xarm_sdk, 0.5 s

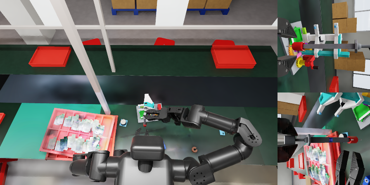R 346 -3 344, 23 83 -51, -96 27 1, 20. L 298 13 156, 93 -25 -26, -26 -97 1, 41. Camera -89 12 1319, 53 3 -85, 3 -100 -2
right.set_servo_cartesian([345.8, -3.3, 343.6, 179.4, 59.2, -106.2])
right.set_gripper_position(158)
left.set_servo_cartesian([298.5, 12.6, 155.5, 178.5, -74.9, -13.5])
left.set_gripper_position(325)

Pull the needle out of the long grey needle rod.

right.set_gripper_position(0)
left.set_servo_cartesian([326.1, 6.8, 148.3, 177.7, -75.1, -13.1])
left.set_gripper_position(313)
